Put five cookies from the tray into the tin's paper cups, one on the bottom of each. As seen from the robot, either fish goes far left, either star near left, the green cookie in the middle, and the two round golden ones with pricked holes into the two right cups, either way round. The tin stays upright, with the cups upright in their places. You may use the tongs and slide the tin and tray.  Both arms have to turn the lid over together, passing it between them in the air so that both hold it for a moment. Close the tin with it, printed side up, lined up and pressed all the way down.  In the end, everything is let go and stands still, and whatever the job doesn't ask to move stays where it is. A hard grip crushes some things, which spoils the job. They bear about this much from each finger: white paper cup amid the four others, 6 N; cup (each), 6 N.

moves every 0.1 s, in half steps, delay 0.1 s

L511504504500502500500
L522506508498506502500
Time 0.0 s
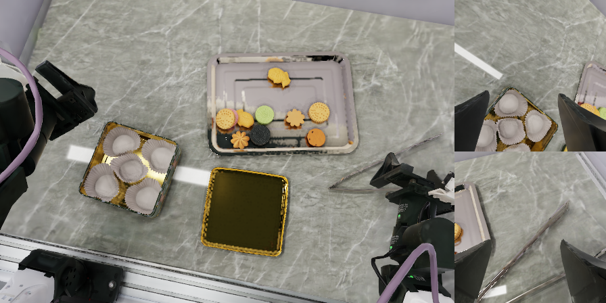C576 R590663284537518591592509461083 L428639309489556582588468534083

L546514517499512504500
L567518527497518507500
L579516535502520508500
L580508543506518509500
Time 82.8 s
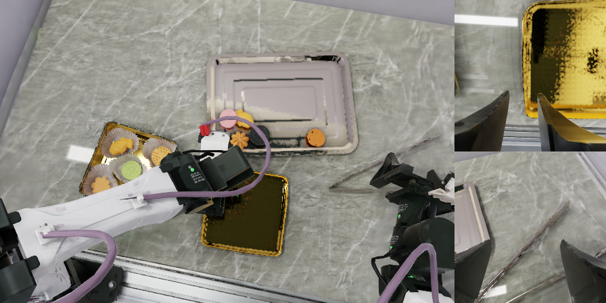C576 R590663284537518591592509461083 L486682267502599517599501486036

L496474501498496500515
L492450500496492499515
L466420505491478496511
L449392513488466492500
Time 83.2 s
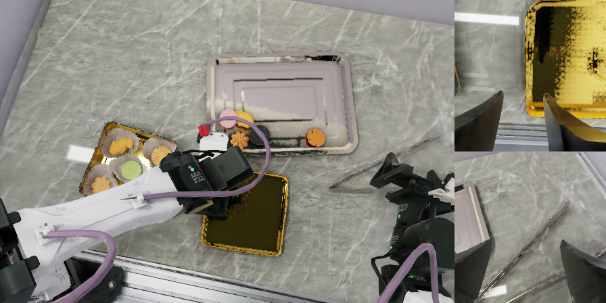C576 R590663284537518591592509461083 L484682266500599516599502487050

L430394517487458486500
L417414515483454487500
L435446501483466489500
L429472492478466492500
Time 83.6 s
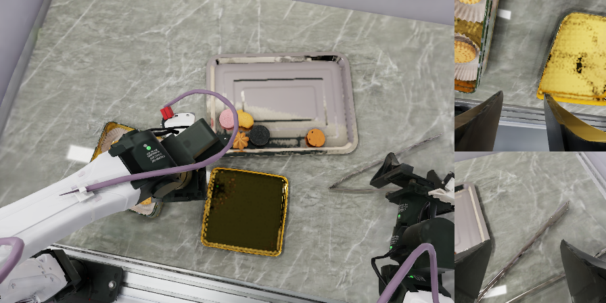C576 R590663284537518591592509461083 L475669271502599514600497507050

L422486488476466493500
L432486488478470492500
L429488494481468490500
L431496494481468488500
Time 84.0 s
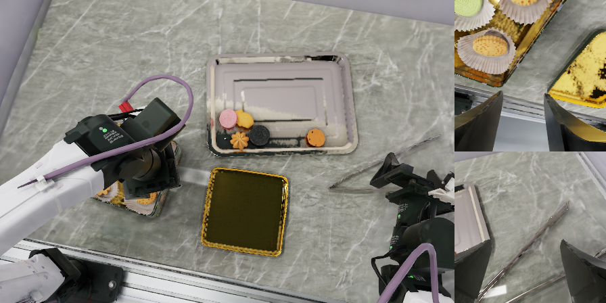C576 R590663284537518591592509461083 L463668273501600506597497526050

L447500491483474489500
L456518493486480491500
L474526491490488490500
L482530492492494489500
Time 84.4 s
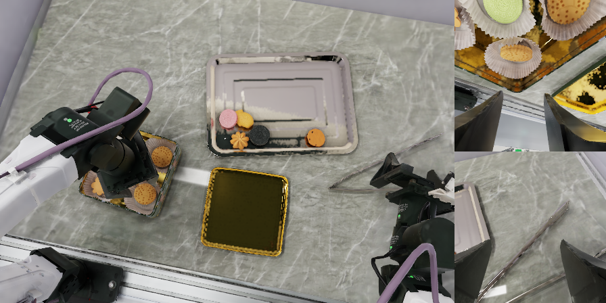C576 R590663284537518591592509461083 L454670273502600501591498541050

L490530500496494489500
L504524507501498487500
L509526506502502489500
L509524504500502490500
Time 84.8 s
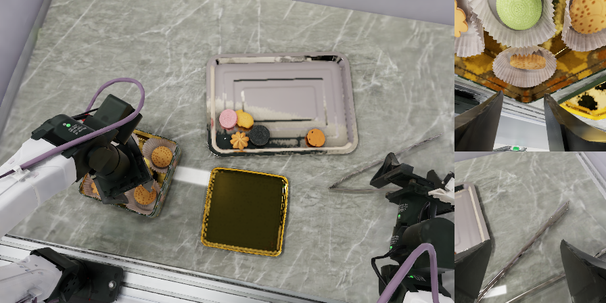C576 R590663284537518591592509461083 L450676271502600497590500544050

L507514505500502492500
L507512505500502492500
L507510505500502492500
L507514503498502492500
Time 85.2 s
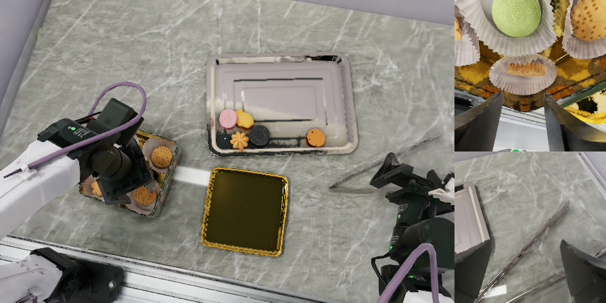C576 R590663284537518591592509461083 L451679271503600497590499544050

L506516501498502492500
L506514501498502492500
L506508501498502492500
L507502503498502492500
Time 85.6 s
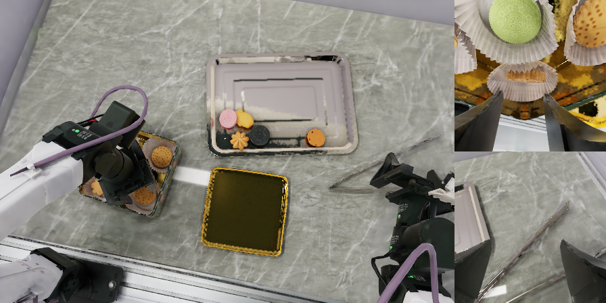C576 R590663284537518591592509461083 L451682271503600498590498544050

L507498503498502492500
L504498499496502493500
L504498499496502493500
L504498499497502495500
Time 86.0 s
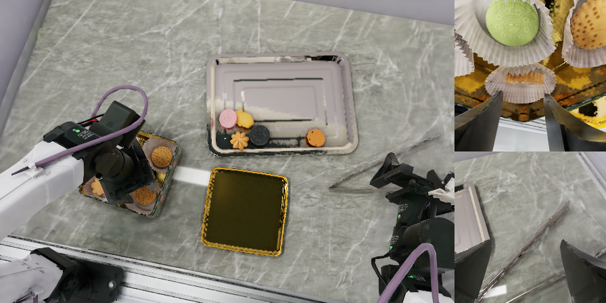C576 R590663284537518591592509461083 L451683272504600498590497544050

L504498499
L504498499
hold
hold
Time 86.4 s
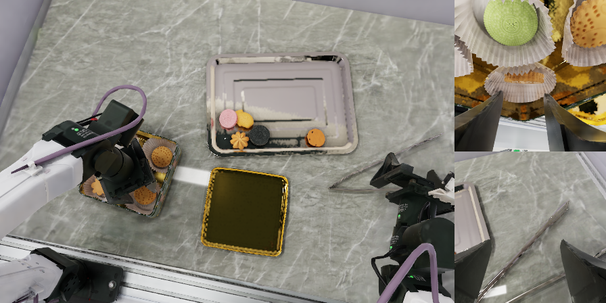C576 R590663284537518591592509461083 L451683272506600496590496543050

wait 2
L499502506
L498508511
L498514511
L500516508
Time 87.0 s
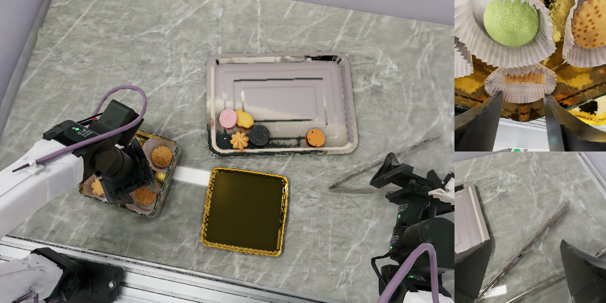C576 R590663284537518591592509461083 L451683271506600496590496543050

L501512506
L500514502
L500516498
L497518496
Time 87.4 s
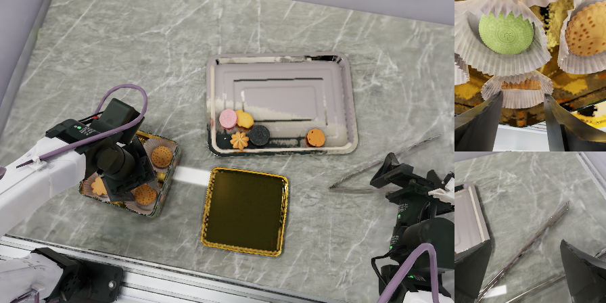C576 R590663284537518591592509461083 L451685273507600497590495544050

L497518496
L497514496
L497514496
L497510496
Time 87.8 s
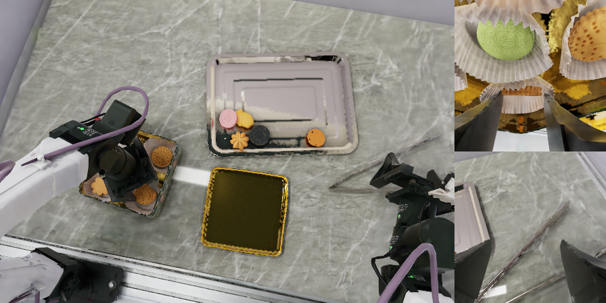C576 R590663284537518591592509461083 L451686273506600497590496544050

L497508496
L497506496
L497506496
L497506496
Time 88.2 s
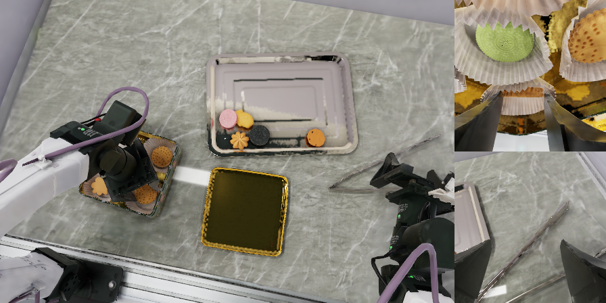C576 R590663284537518591592509461083 L451687273507600497590495543050

L497504496
L497502496
hold
hold
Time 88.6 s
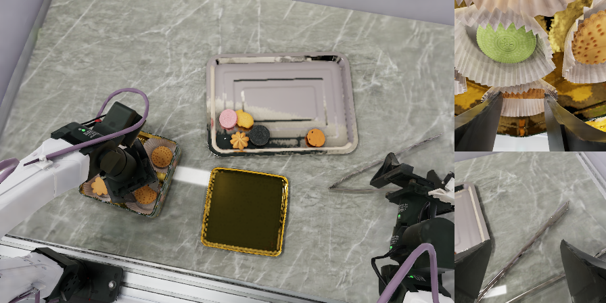C576 R590663284537518591592509461083 L451687273506600496590496543050

hold
hold
L500500500500500500484
L500500500500500500484
L500500500500500500488
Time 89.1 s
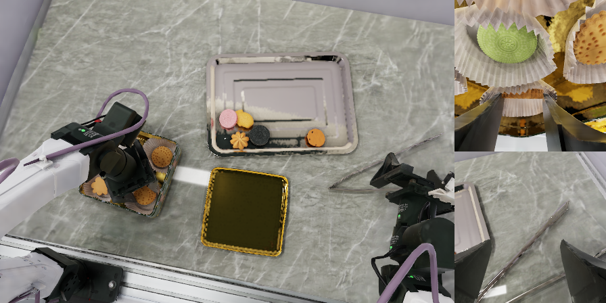C576 R590663284537518591592509461083 L451688273506600496590496543047

L500500500500500500489
L500500500500500500489
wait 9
L502496498
L501492496500496502490
L504490491498494502490
L506490489500492502490
L507490486500490502490
L507490482501490504490
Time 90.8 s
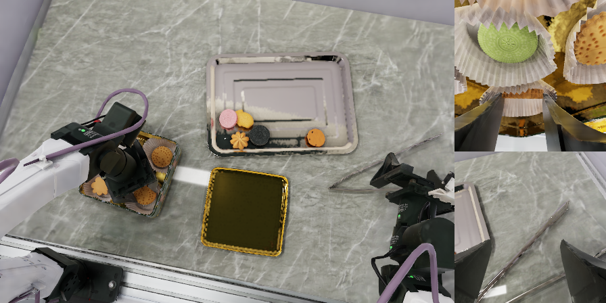C576 R590663284537518591592509461083 L451687272506600496589496545047

L505492485499492504490
L502494489499494504490
L498494492499496504490
L499494494
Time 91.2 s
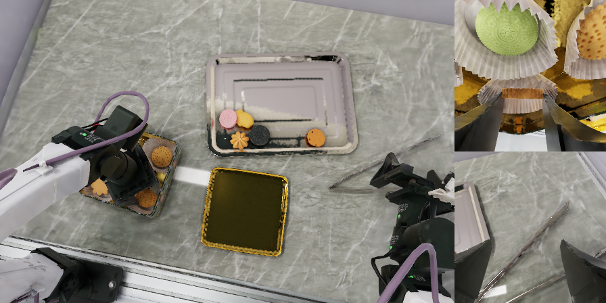C576 R590663284537518591592509461083 L452687271506600497588496547047

L497494495
L497494495
L497494496
L500496498
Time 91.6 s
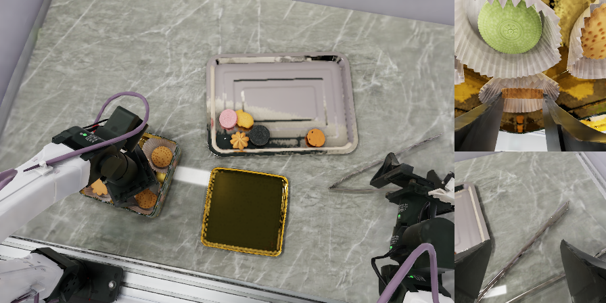C576 R590663284537518591592509461083 L452687270506600496588497548047

hold
hold
hold
L501498504
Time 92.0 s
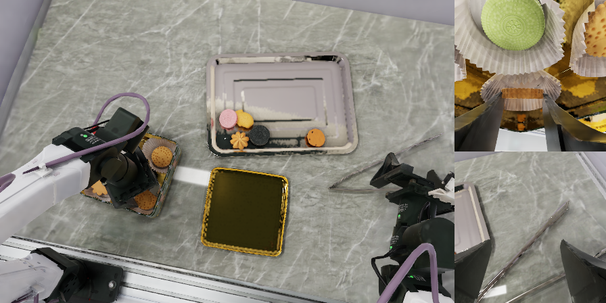C576 R590663284537518591592509461083 L452686270505600496588498548047

L501498504
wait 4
L501498504502500500514
L501498504502500500505
hold
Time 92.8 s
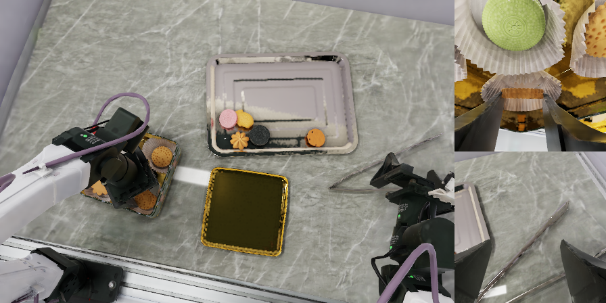C576 R590663284537518591592509461083 L452686270504600496587498548051

L500500502502500500495
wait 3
L500478500
L498454498
L498412500500502500500
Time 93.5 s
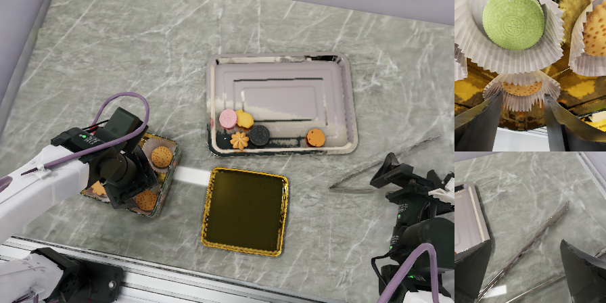C576 R590663284537518591592509461083 L452685270505600497587498548051

L499380504500504500500
L518378496503516504485
L533392483502530508485
L555436468502542512489
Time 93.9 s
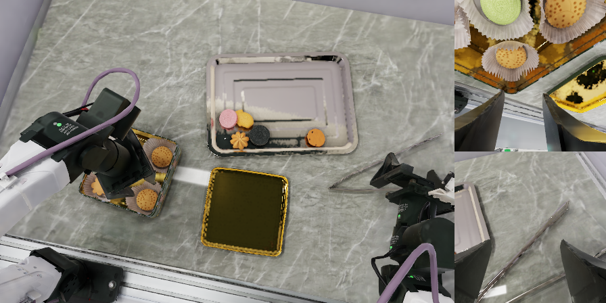C576 R590663284537518591592509461083 L455668274507600504588492546042

L566470466503546514500
L572506473505546515500
L576522480507546515500
L554520493508532511500
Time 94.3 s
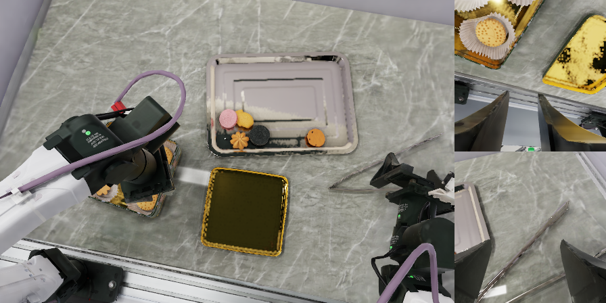C576 R590663284537518591592509461083 L466662269504600506597495523036

L560522502513532505500
L567524507517534503500
L561522510515528501500
L567538508515530501500
